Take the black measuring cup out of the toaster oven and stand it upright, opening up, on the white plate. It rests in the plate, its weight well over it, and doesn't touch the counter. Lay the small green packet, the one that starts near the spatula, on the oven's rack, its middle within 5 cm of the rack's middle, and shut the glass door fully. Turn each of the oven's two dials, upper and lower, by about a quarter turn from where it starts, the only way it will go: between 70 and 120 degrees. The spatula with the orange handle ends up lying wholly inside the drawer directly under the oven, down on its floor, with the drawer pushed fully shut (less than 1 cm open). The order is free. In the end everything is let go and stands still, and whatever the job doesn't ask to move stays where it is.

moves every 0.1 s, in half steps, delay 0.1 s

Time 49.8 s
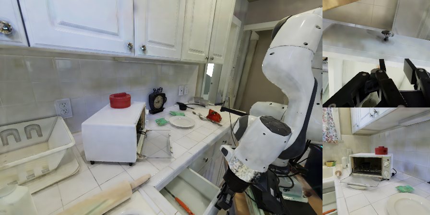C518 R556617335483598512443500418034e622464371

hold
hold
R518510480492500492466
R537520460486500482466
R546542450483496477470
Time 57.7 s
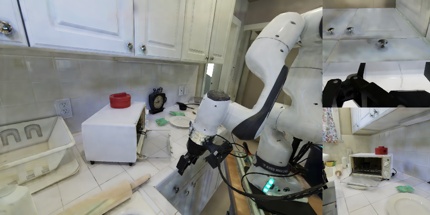C518 R530606361485598515427500431088e622464375

R514494495
R504496501
hold
hold
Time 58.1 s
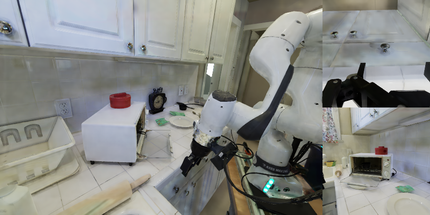C518 R533605359486598516427500432088e625464376

R496502501
R496504501
R498504501
R496502501
R496502501
R496502501
R496502501
R496502501e494500498
R493500502498504501500e497500497
R489494501496508501500e501500496
R485488502491516502500e503500495
R479480501488522505500e510500492
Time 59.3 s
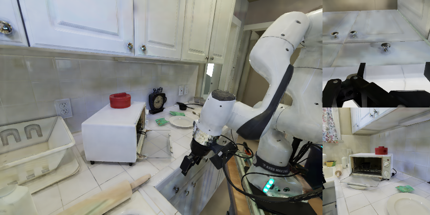C518 R533605360486598515425500434088e626464376

R473472499486528507500e515500490
R471466501483532508500e522500487
R467458500483536510500e527500484
R464452503480540511500e534500482
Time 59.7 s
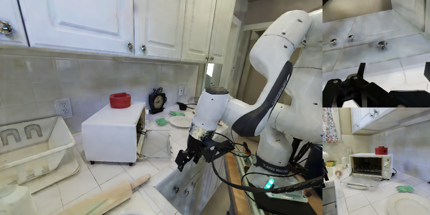C518 R529602361487599511416494446088e626464374

R464446505478546513500e539500479
R463442509476550514500e542500476
R460438512475554516500e543502470
R459436514475556518500e543502464
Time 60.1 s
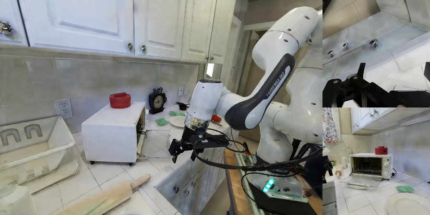C518 R524596362484599503406485470088e629464371

R456434517475558518500e540504459
R456434519472560520500e537506452
R455434523472562520500e535506447
R454434525472564520500e530508442
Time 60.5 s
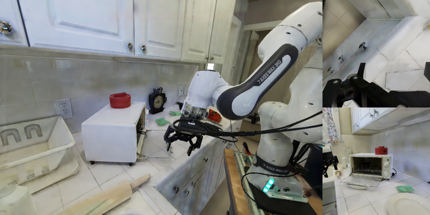C518 R518587364476597494403476502088e634464366

R453436529472564521500e525510436
R455438531472566521500e520512433
R455442536472566521500e514514429
R457446538472566521500e507516427
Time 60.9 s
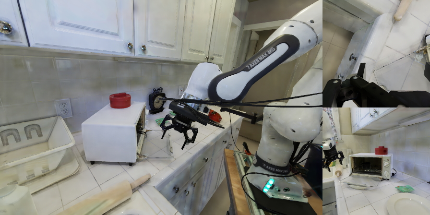C518 R511579367464593488412471537088e636465358

R456452540472564521500e501518424
R457458545474564522500e493520424
R459464547474562520500e487522424
R462470550474562520500e481524425
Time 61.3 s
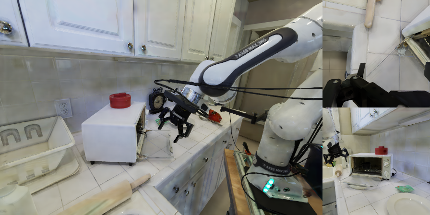C518 R504573372451586486431472567088e635467349

R464476551474560520500e476526425
R466482551476558519500e471528428
R470488552478556519500e467528429
R472494553479554517500e464530433
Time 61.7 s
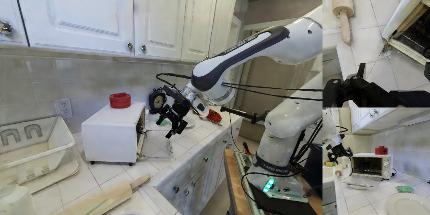C518 R499571378440579489456479587088e631470341

R475500555479552515500e460530438
R477504556481550516500e458530441
R479508555484548514500e458530448
R484510552484544512500e459530450
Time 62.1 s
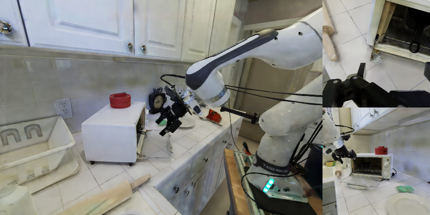C518 R495571384432573494480489597088e625473334

R487512550487540511500e460530454
R490510547489536510500e463528459
R491510543491532510500e466526464
R492508537494528509500e471524468
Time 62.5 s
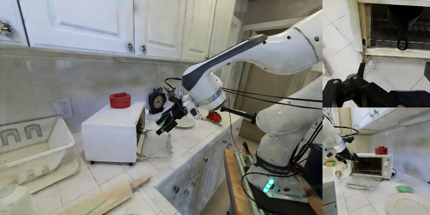C518 R494574390428569500497497600088e620476330

R494506531496522507500e477522471
R495504526499518504500e482518475
R497500520501512502500e487516478
R498498516502510501500
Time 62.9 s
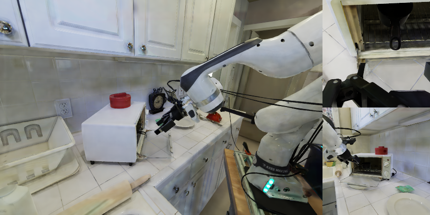C518 R493575393426567503505501600088e617477328

R498498514502508501500
R500498515502508501500
R500498515502508501500
R501498513504508501500
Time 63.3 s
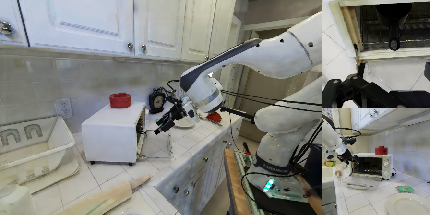C518 R493575393426567504507501600088e617478328

R500498508504506501500
R500498506
hold
hold
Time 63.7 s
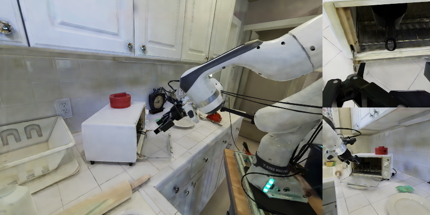C518 R493575394426567507509500600088e616479326

hold
hold
hold
hold
R477514500498500499472
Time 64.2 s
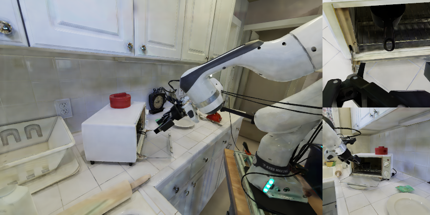C518 R493575395426567508510499599088e616480325

R454526502498500499472
R437536504498500499476
R434534507500500500486
R445524506
